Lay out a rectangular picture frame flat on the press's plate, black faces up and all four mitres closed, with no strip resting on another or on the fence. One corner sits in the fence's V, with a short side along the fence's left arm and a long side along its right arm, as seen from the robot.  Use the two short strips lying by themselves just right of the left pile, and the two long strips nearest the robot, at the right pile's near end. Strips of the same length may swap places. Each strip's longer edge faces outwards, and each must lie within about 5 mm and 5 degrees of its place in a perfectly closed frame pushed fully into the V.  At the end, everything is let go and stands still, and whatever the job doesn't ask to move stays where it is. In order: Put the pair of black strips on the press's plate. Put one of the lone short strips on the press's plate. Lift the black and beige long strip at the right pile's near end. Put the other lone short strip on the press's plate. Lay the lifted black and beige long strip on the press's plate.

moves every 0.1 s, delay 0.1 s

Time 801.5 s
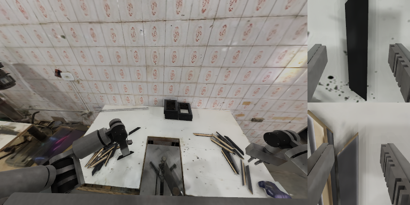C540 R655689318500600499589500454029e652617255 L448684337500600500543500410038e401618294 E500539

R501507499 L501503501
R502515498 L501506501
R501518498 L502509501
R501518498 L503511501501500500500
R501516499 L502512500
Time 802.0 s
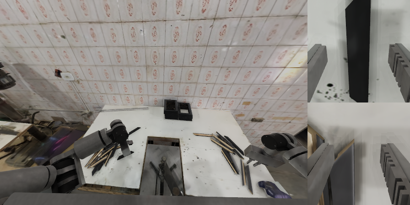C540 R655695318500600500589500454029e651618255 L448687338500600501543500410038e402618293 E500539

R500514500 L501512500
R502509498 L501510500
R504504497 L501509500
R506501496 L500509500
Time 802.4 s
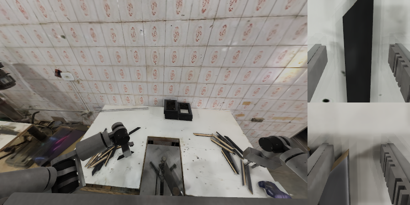C540 R655700317500600500589500454029e650619254 L449692338501600501544501410038e402619292 E500539

R507500495 L500508500
R508500495 L500505500e505503496
R508500495e509493496 L501504500e505503496
R504500497e507494497 L501502499
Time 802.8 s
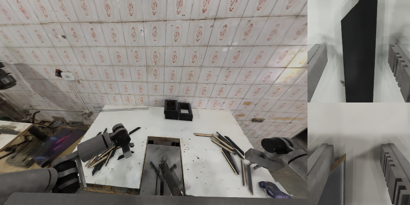C540 R658700316500600500589500455029e651618253 L449695338501600501543501410038e404620291 E500539

hold
hold
hold
R495499505 L500500500500500501461
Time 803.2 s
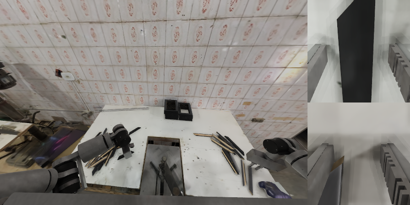C540 R660700315500600500589500454029e653617252 L449696338500600501543501410038e404620291 E500539

R490498509 L500500500500500500461
R489499505499501502500 L500500501500500500482
R490499499497502503500 L500500500500500500482
R491499493495503503500 L501500500500500500482
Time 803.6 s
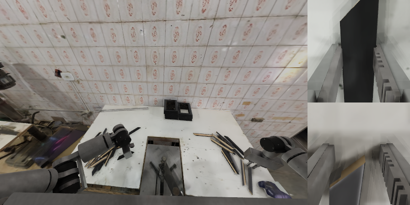C540 R656700316498600498589500454028e651617255 L449696338500600501543501410018e404620291 E500539

R491499488493504504500
R491499487492505504500
R491500487493505504500
R492500489494504504500
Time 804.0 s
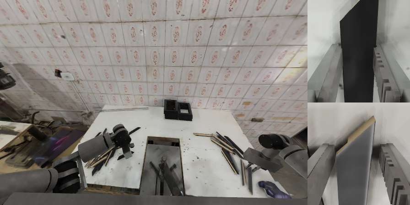C540 R652700312492599488585500448028e650617258 L449696338500600501543501410018e404620291 E500539

R493499491495503503500
R496499496497501502500
hold
hold
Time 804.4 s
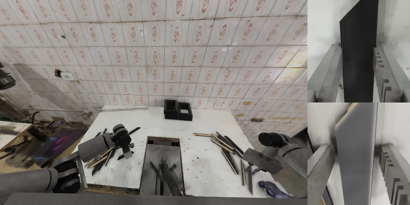C540 R650700309488598483583500444028e649617259 L449696338500600501543501410018e404620291 E500539

hold
hold
R500500500500500500472
R500500500500500500472
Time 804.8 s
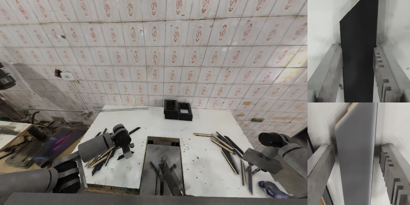C540 R650700309488598483583500444023e649617260 L449696338500600501543501410018e404620291 E500539

R500500500500500500483
R500500500500500500483
R500500500500500500483
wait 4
R500492500 L499490500
R500483500 L500480500
R501474500 L500470500500499500490
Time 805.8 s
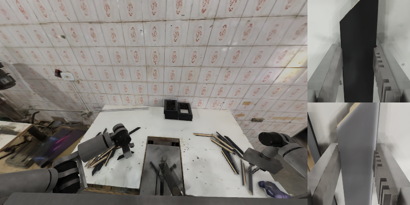C540 R649698308488598482583500445018e650616259 L449693337500600501543501410018e404620291 E500539

R501467500 L499464500500498500490
R495465500 L497470499500491500490
R489466500500501500490 L494478498500483500490
R479473500501502500490 L493488497500480500490
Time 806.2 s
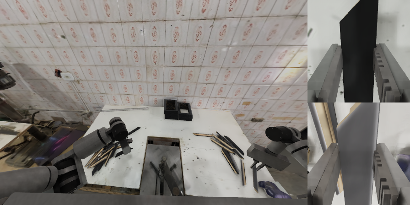C540 R648684309488598482583500444018e653614259 L448680337500600501553501415018e403618293 E500539

R472480501501502500490 L493496497500479500490
R467488501500502500490 L492498496500476500490e493504496
R463493501500503500490 L491498495500472500490e492504497
R457494501500504500490 L489498495500470500490
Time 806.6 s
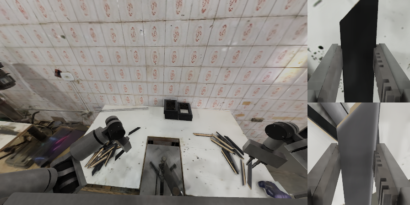C540 R635676310487598484580501440018e651616260 L445677336500600501580500441018e403620291 E500539

R452495501500504500490e488504509 L490498495500470500490
R449495501500503500490e487503512 L490498495500469500490
R447494501500503500490 L490498495500469500490e494504496
R446494501501504500490 L490498495500470500490e491503497
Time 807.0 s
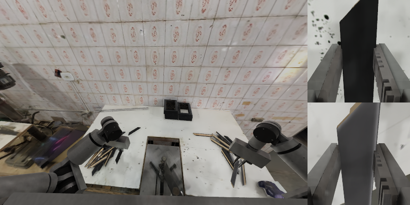C540 R614674310486598484576500435018e644618264 L440677334500600501599500485018e403624286 E500539

R445494501501504500490 L488498496500470500490
R447494502500504499490e478499520 L490498495500470500490
R447494502500504500490e479496521 L490498495500470500490
R450494502500503500490 L490498495500470500490e494503497
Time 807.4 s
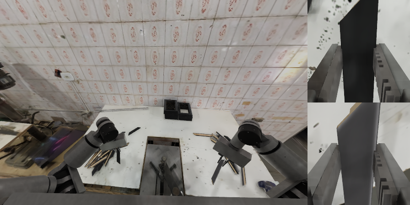C540 R594672311487598485571499430018e634621271 L436676333500600501596500527018e402626284 E500539

R451494501500503500490 L491498495500470500490e490501499
R457495501501503500490 L491498496500475500490
R463496501501502500490e483494515 L492498496500478500490
R470496501500502500490e489491515 L494498497500481500490
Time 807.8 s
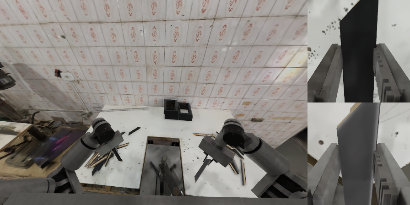C540 R572669311485598486567500426018e621622278 L432675331500600501575499566018e400628281 E500539

R476497501 L495499498499485500490e490499502
R482498501500501500490 L497499498500489500490e485497505
R487498500 L497499499500493500490
R493499500e501495505 L498500500500496500490
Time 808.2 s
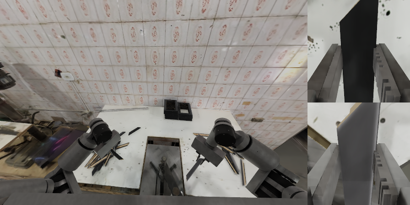C540 R561668312485598486565499424018e616619283 L429674329499600501555500583018e398628281 E500539

Re505495504
hold
hold
hold
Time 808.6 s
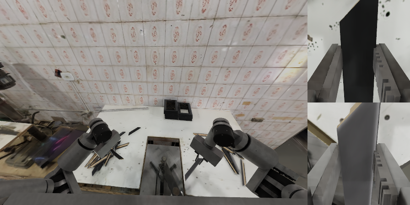C540 R560668312486598486565499424018e616618284 L429674329500600501554500584018e398628281 E500539

R496505507
R491510514
R485517522501501500490
R482522528
R477526533
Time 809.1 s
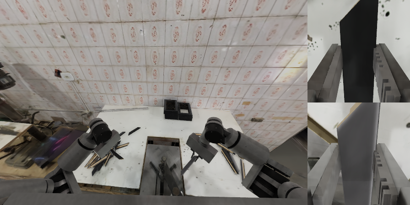C540 R556674319485598487564499424018e611616287 L429674329500600501554500584018e398628281 E500539

R474529537501500499490
R475525532
R476522526
R477519519
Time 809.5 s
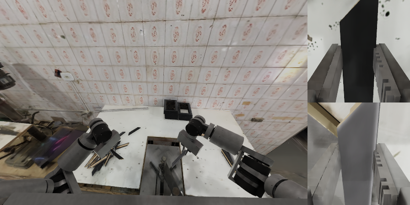C540 R546687334487598488564499423018e595610292 L429674329500600501554500584018e398628281 E500539

R478515513
R478508502
R476504492
R476503487
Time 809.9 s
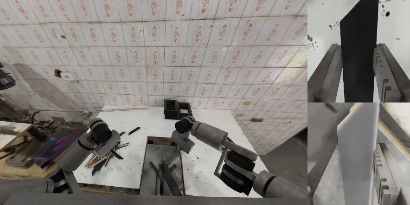C540 R538692338487598488564500424018e580603293 L429674329500600501554500584018e398628281 E500539

R476500485
R482500487e500502498
R488501491e501501500
R495501496
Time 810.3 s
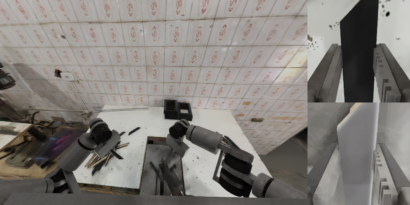C540 R528693333486598488565500424018e575603291 L429674329500600501554500584018e398628281 E500539

hold
hold
hold
R506502494
R512504488
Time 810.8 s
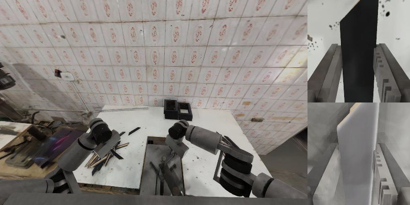C540 R527693332486598489565500424018e577604291 L429674329500600501554500584019e398628281 E500539

R514506486
R511505487
R507503489
R503502491
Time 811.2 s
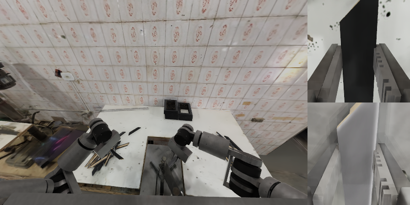C540 R532694326486598489564500423018e587610290 L429674329500600501554500584019e398628281 E500539

R501501496e506498503
Re503495504
hold
hold
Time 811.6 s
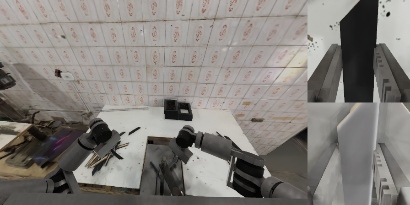C540 R533695325486598489564500423018e589611291 L429674329500600501554500584019e398628281 E500539

hold
R500500499500499500518
R500500499500499500518
R500500500500500500508
hold
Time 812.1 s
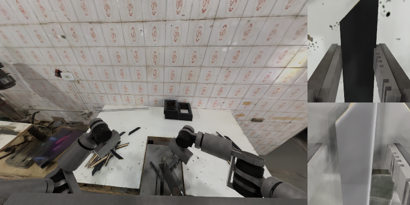C540 R532695325486598489565500424036e589611291 L429674329500600501554500584019e398628281 E500539

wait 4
R501491501
R502482502
R506475505
R508469508500498500500
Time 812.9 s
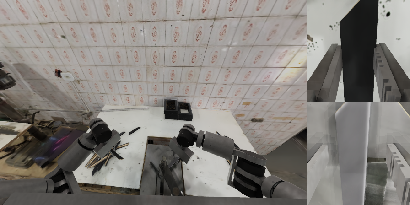C540 R533690324486598488565500424036e591610292 L429674329500600501554500584019e398628281 E500539

R514473513501494499500
R519479518501492499500
R525482524502489499500
R529484528502487499500
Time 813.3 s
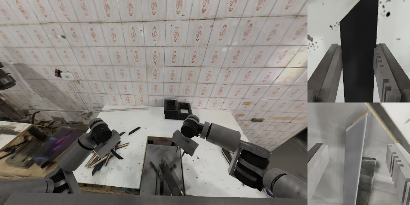C540 R540679331489599488573500432036e595604297 L429674329500600501554500584019e398628281 E500539

R534484532502485499500
R538482536503482499500
R538481536503482499500
R536481535502484498500
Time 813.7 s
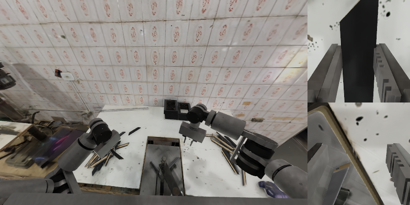C540 R555672345493599489588501453036e598596302 L429674329500600501554500584019e398628281 E500539

R532484531502486498500e491483507
R527486527502487499500e489486505
R521489521502490499500
R517490518502492500500
